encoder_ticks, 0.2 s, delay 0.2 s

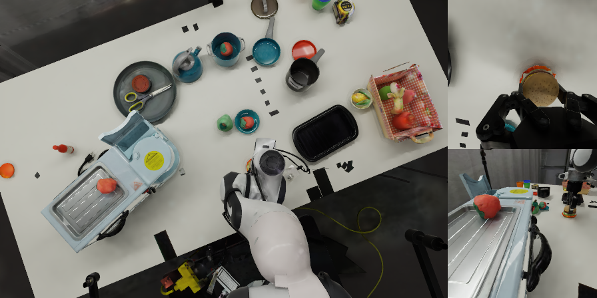R joints -14 24 -6 -140 11 164 -48, 437 -183 35, 0 0 -100, -29 96 0, 66. Camera 462 -56 1141, 8 -3 -100, -39 -92 0
1883,2327,1975,458,2177,3917,1501,66

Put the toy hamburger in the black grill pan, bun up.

1901,2214,1933,425,2135,3837,1518,25
